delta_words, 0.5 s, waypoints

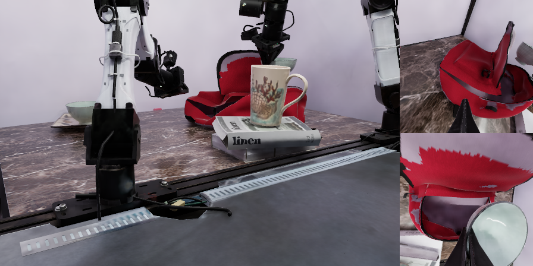R 205 68 1113, -3 90 44, 76 -26 59, 6. L -47 148 1114, 59 37 72, 80 -38 -46, 0. Camera 269, 0 25 97, 100 1 0

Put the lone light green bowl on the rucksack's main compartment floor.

R left 20 near 6 tipnear 1 ccw 2 tipleft 2 close 6 L right 0 tipaway 0
